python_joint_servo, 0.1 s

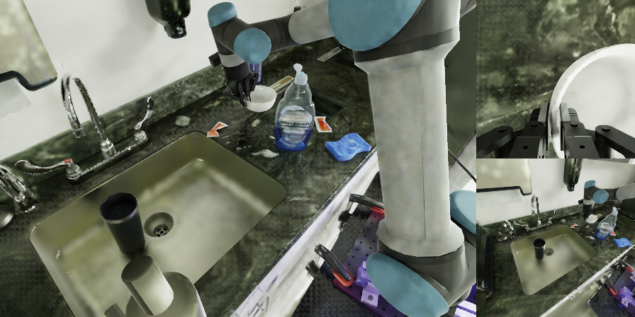R joints -197 -61 88 -118 -105 -2, 648 -123 65, -7 -25 -97, -25 -93 26, 8. Camera 116 489 576, 49 -53 -69, -74 -67 -1
arm.servo_j([-3.435, -1.056, 1.544, -2.062, -1.836, -0.033])
arm.gripper.move(0.008)

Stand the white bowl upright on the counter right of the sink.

arm.servo_j([-3.434, -1.050, 1.549, -2.074, -1.835, -0.033])
arm.gripper.move(0.000)
